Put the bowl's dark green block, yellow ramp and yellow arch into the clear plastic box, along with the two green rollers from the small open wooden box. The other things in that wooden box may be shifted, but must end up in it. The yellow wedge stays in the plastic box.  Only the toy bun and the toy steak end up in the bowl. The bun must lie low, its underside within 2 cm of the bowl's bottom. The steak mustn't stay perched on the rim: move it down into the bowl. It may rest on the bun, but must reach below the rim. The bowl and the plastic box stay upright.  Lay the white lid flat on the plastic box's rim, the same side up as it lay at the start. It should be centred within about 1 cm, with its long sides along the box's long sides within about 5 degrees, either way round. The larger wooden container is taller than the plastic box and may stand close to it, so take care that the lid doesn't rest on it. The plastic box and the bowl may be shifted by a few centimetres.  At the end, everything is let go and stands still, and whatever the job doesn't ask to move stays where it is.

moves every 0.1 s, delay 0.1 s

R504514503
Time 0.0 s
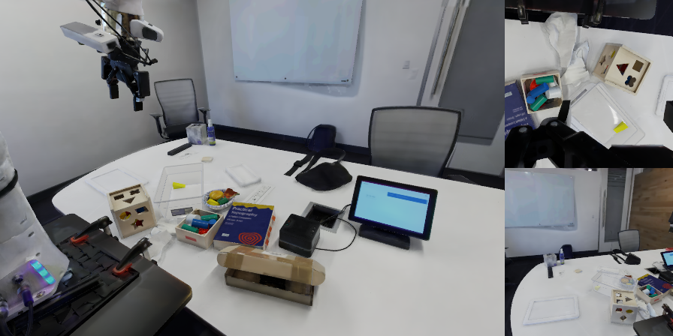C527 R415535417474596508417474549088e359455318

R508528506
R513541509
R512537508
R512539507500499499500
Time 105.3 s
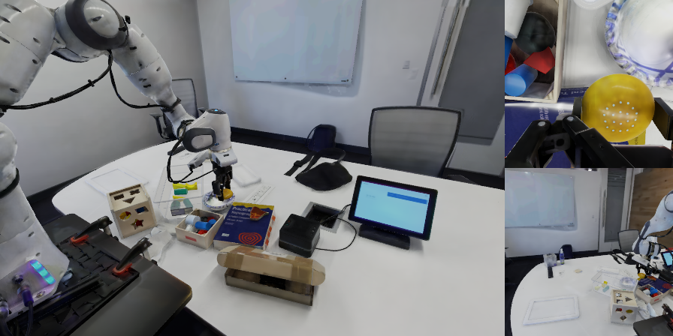C527 R468638464499600504531497595068e404490412

R493515527495496499490
R493521528495496499490
R492527528495495499490
R491531532495494499490
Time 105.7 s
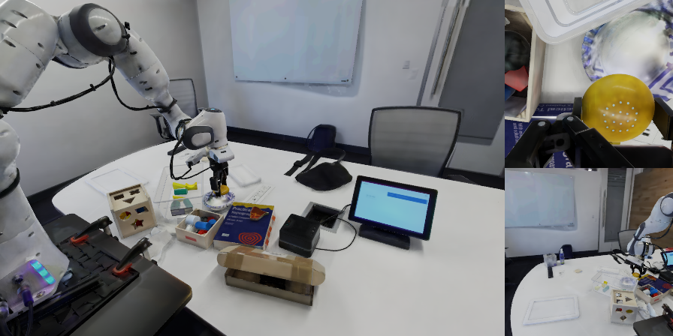C527 R463640474499600503525497597068e402494415

R493527526495496499490
R493533522496496499490
R494536517496496499490
R495537514496496499490
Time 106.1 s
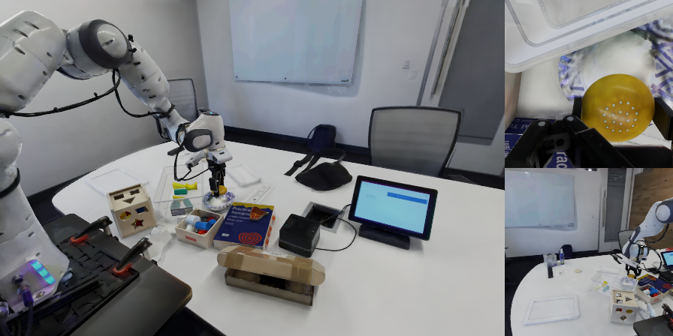C527 R460645481499600502520498598068e401500419

R496536512496496499490
R498528509496498499490
R499525506497499499490
R499522503497499499490
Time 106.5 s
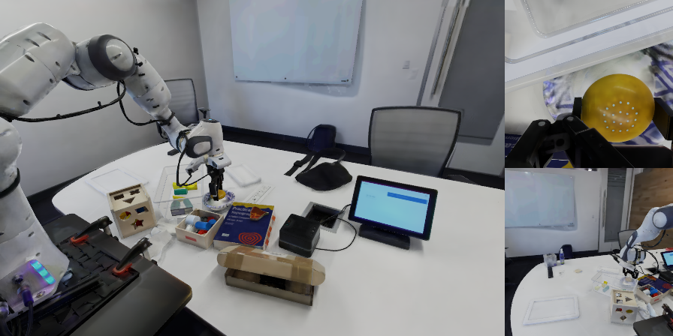C527 R457653485499600501515499599068e401508421

R499520501497499499490
R499520500
R499519500
R500519500
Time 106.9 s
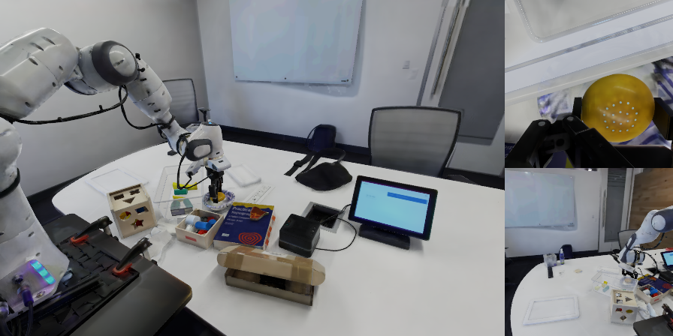C527 R457656486499600501514499599068e401511422

R500519500
R501517500
R501514500
R502512500
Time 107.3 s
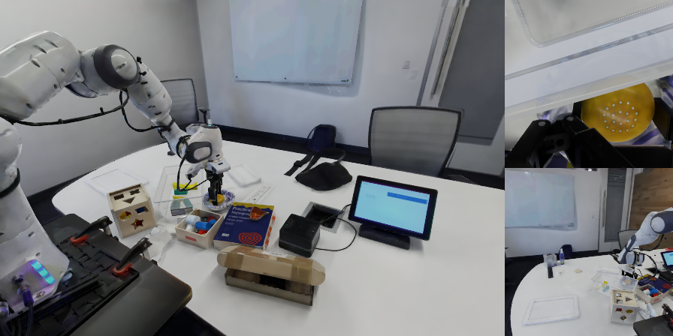C527 R456659485498600500514500599068e401513423

R503510501
R503509501
R503509500
R502509500
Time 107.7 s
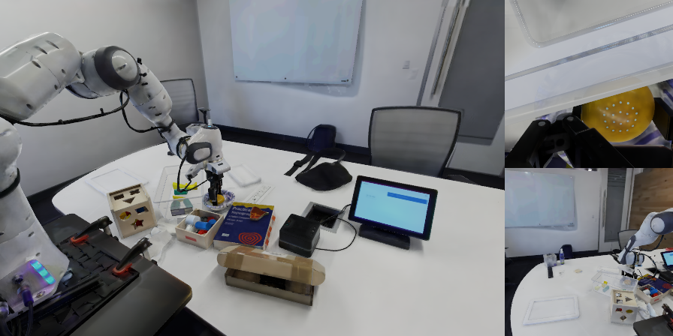C527 R456660486498600500514500599068e401514423

R502507499499500499514
R502504500499500499512
R502501500500500500512
R501499500500500500505
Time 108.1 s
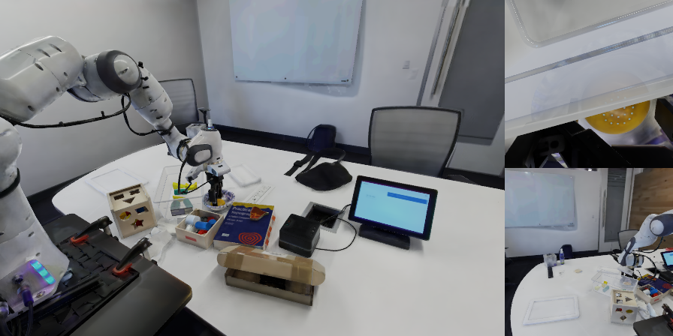C527 R456662485499600499514501599075e401516423

R501498500
R501498499
R500499498
R500499498
R500499498
R500499498
R499499498
R499499498
R499499498
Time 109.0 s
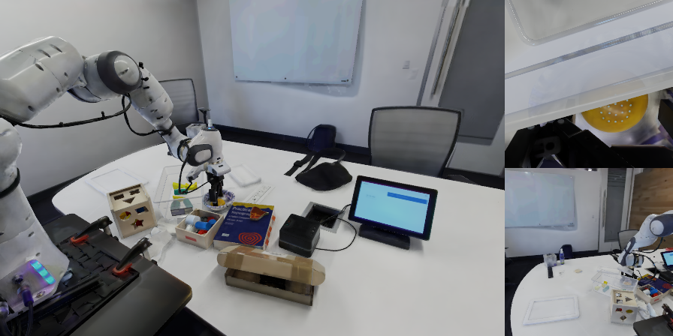C527 R456662486500600499514501599080e401515423

R499499498
R499499498
R499491492500497500500
R499483486500493500500
R506467480500487500500
R512453477500482501500
R521443474501478501500
R526439472501476502500
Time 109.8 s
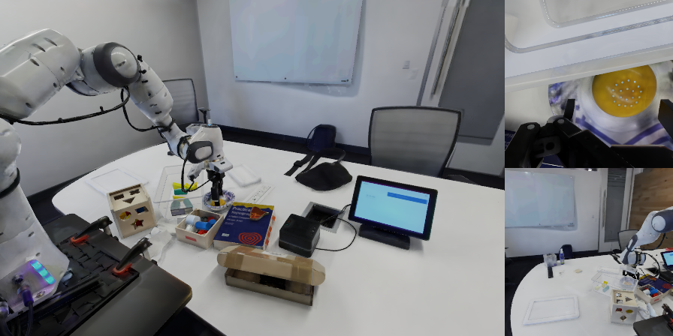C527 R459656482501600498502502600080e402510421

R530442468501474502508
R532447466500474503508
R530458467500475503506
R528467470500477503500
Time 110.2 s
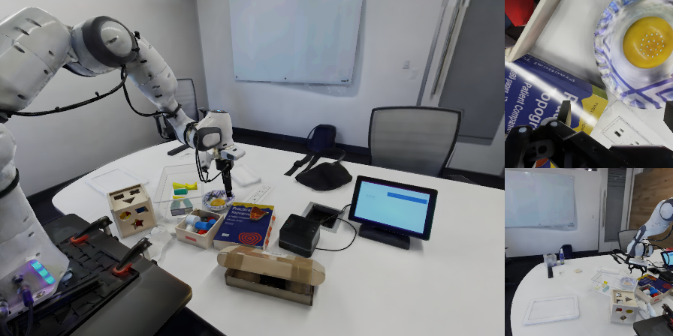C527 R470643475502600499481502598088e407499415

R522476475501480503500
R523484477501481503500
R525489477501480503500
R525492479501481502500
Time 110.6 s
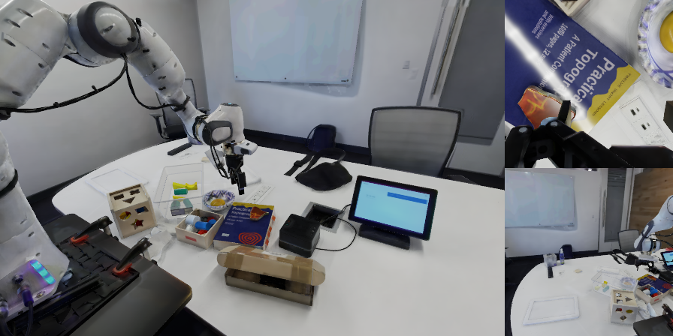C527 R483635465501600498460502592088e413493408

R527498478501481502500
R527503480501481502500
R526506483501482502500
R519506491501487502500
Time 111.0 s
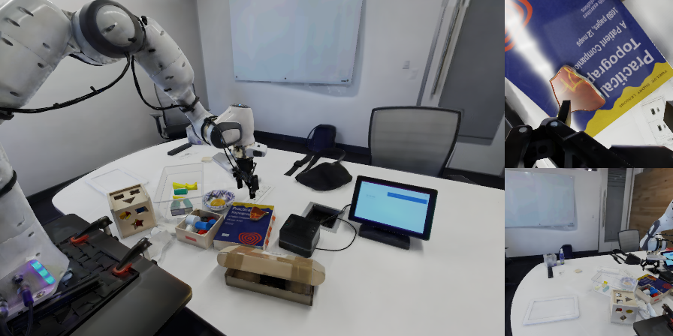C527 R491634456501600498445502583088e419493404

R515511495501488502500
R511515499501489501500
R509517501501490501500
R509517501502491501500
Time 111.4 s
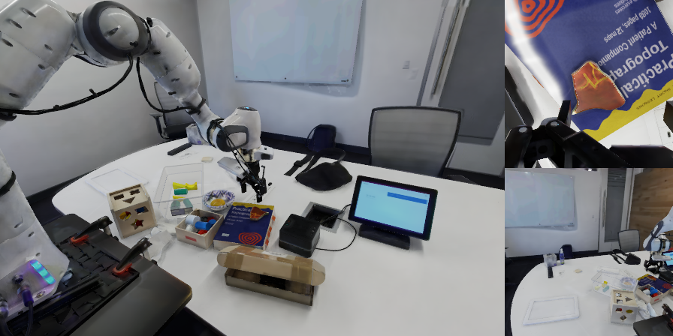C527 R496636451500600498436502577088e423494401

R510515502502492500500
R510513503502493500500
R511512504502494499500
R510512505502494499500
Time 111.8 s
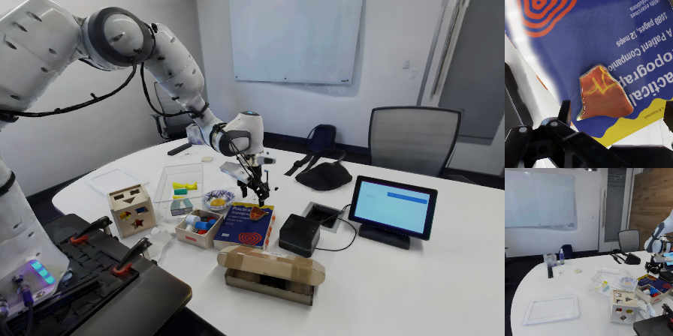C527 R497639449499600498432501573088e425496401

R510512505502494499500
R509511505502495499500
R508508507503496499500
R507506508503497499500
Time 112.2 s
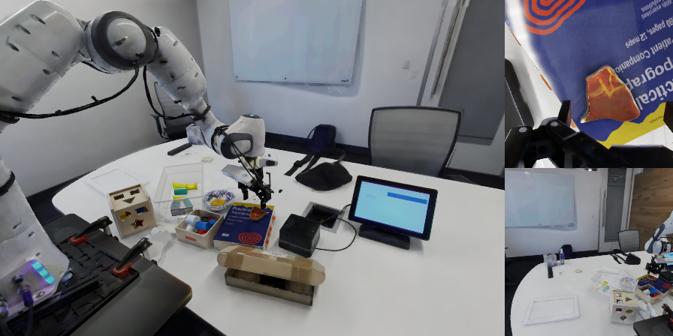C527 R498641448499600497429501570088e426498400

R506505509503498499500
R505504509502498499500
R505504509502498499500
R504505507
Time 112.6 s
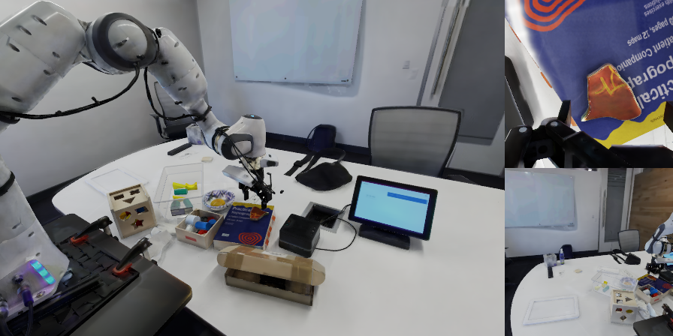C527 R499642448499600498428501570088e427498400

R503504504
R502503502
hold
hold
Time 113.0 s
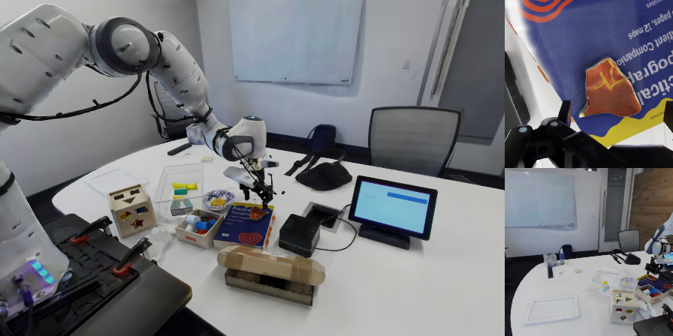C527 R500643450500600499427501569088e427500400

hold
R499498500
R499499499
R498499499
R498499499
R499499499
R498499499
R498499499
R499507499
R500515500500501501500
R500516500
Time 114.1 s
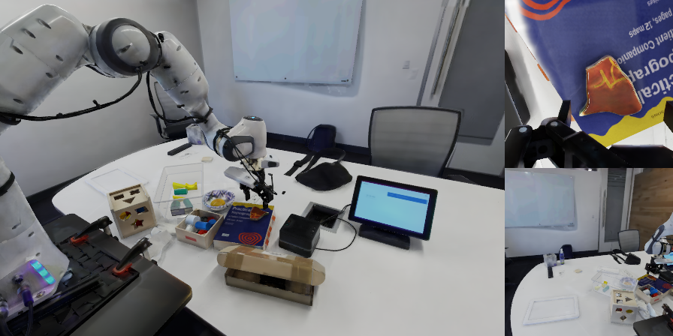C527 R500643450500600499427501569088e427501400

R502519501
R504519502
R505519504
R505516504502502499500
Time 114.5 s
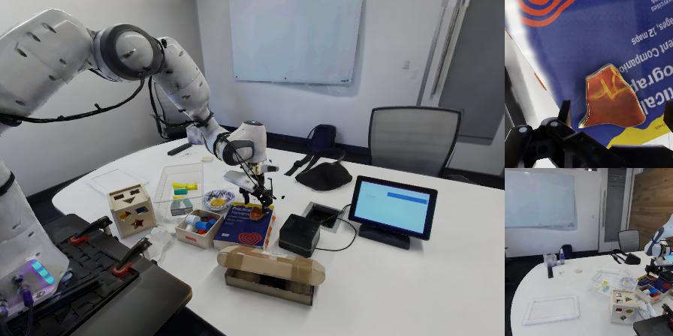C527 R499647449499600498427500569088e428503401

R504514504
R504513504
R503513504
R503513504
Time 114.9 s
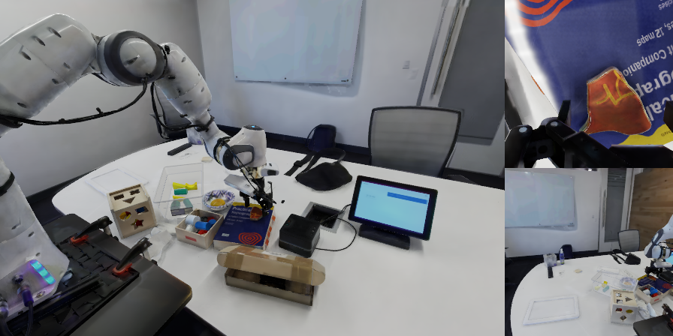C527 R499651449500600499427500569088e429506401

R503512504
R503509504
R503506504
R503504504
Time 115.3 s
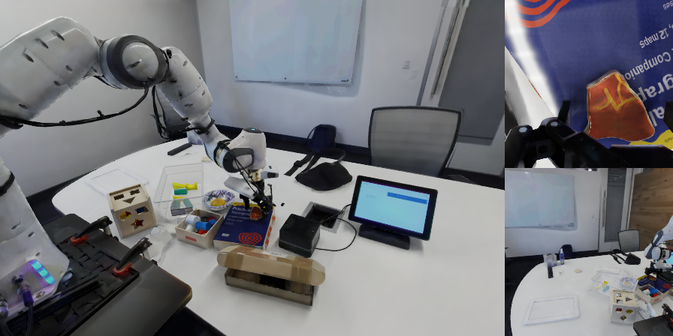C527 R499653448500600499427501569088e429507401

R503503504
R503503504
R502503503
R502503502500501500460
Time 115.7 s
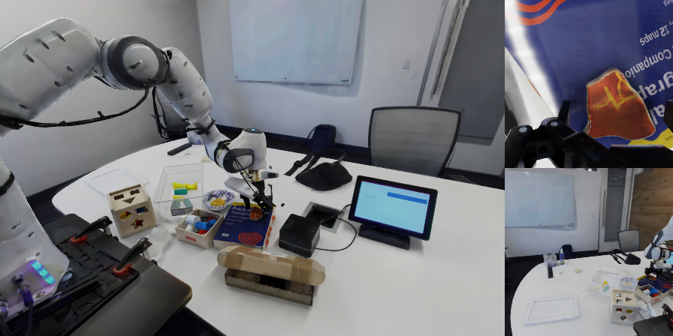C527 R500653449500600500428500569088e430508401

R501503501500500500460
R500502501500500500460
R500500500500500500460
R499500500500500500460
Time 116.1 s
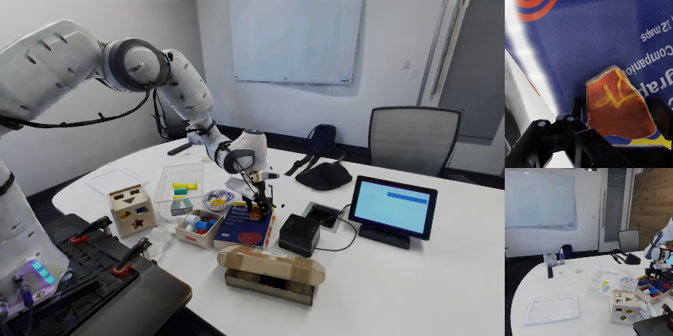C527 R500654450500600500428500570068e430509402

R499500499500500500460
R496494499500500500460
R493488498
R483480506
R473473514
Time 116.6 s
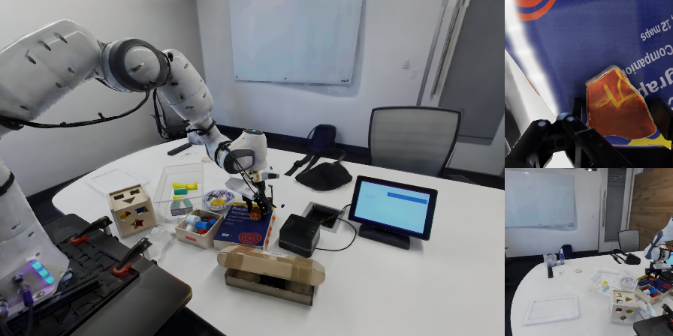C527 R500654450500600500428500570068e430508402

R473474512
R467473516499504501490
R463474517499507501490
R461475518498509502490
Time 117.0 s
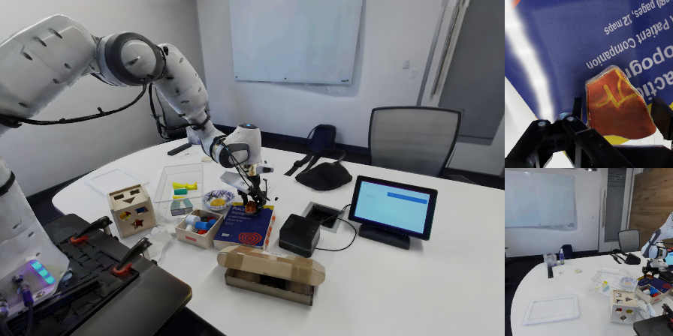C527 R496651456500600502428499570068e427506403

R458476520498510502490
R457477521498511502490
R457478519498511503490
R457481518497512503490
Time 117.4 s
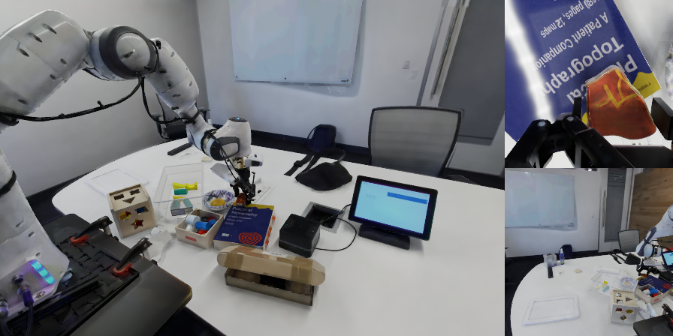C527 R486647465499600503435497576068e422502407

R458484518497512503490
R459486517497512503490
R460492517497511502490
R460496518496511502490
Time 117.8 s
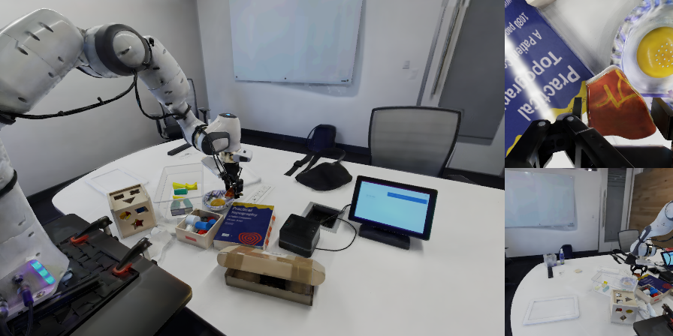C527 R475645475497600504443494582068e416501410

R462500517496510502490
R467508514496507501490
R475515511497504500490
R483518507497503500490
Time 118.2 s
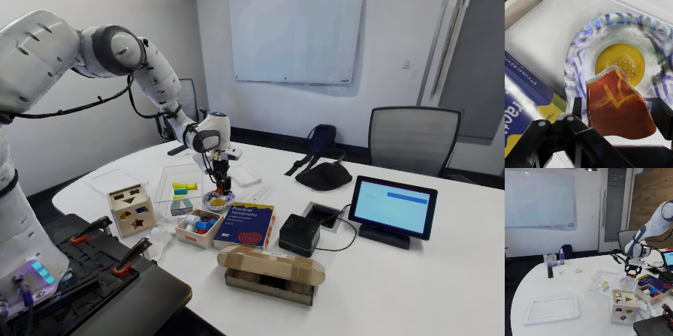C527 R461646484494600504451494587068e411502414

R489518506497502499490
R495513505
R498511504
R499509502
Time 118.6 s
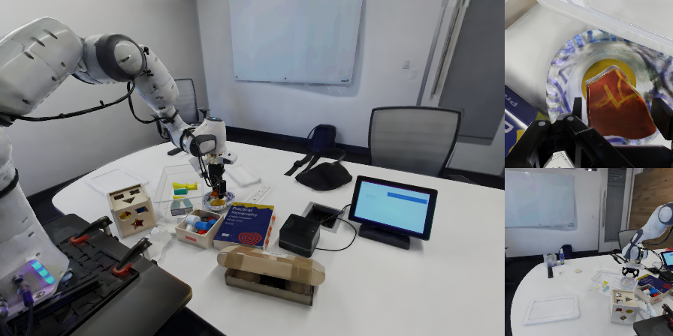C527 R457651485493600503452494588068e409505417

R499508501
R499508500
R499508500
R498508500
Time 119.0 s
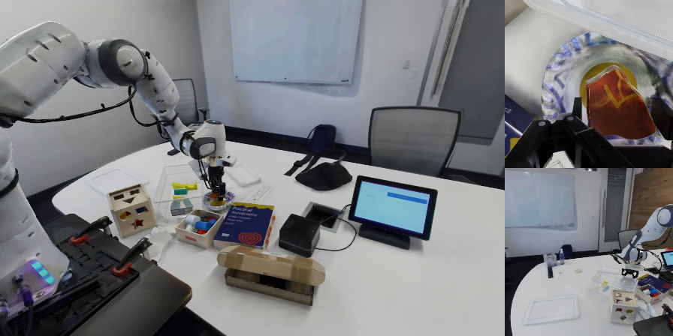C527 R456655486493600502452495588068e409508418

R498508501
R498505501
R499502501
hold
